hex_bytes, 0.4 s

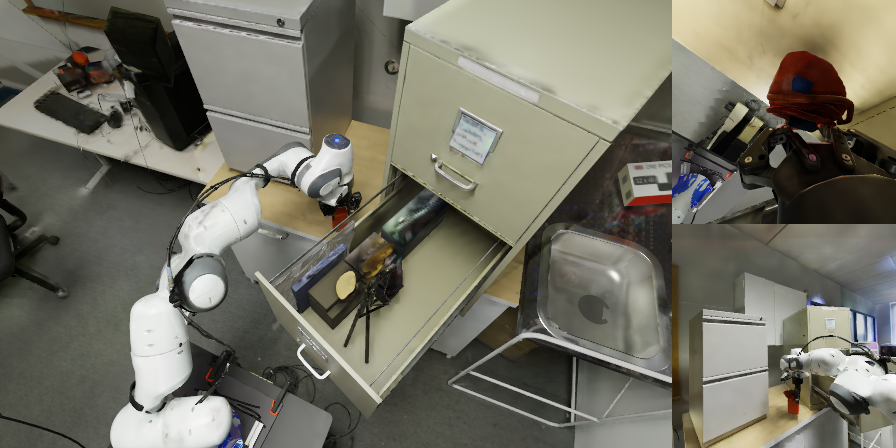R -2 1005 694, 2 100 0, 97 -2 26, 57. Camera 1109, -1 83 55, 100 1 0

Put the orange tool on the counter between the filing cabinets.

8488238CC82F7D27F8D10
